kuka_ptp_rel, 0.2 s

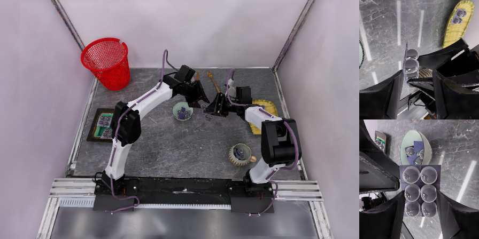R joints 6 95 52 -1 -45 26, 356 -130 116, 43 76 -48, 23 -61 -76, 50. L joints -38 127 114 -40 19 -57, 382 -101 148, 24 -61 -76, 13 -75 65, 46. Camera -170 -23 956, 49 4 -87, 2 -100 -4

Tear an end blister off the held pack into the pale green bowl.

R: GRIP(43.4)
L: PTP_REL {A1 -0.07, A2 -0.17, A3 -0.01, A4 -0.05, A5 -0.22, A6 -0.03}
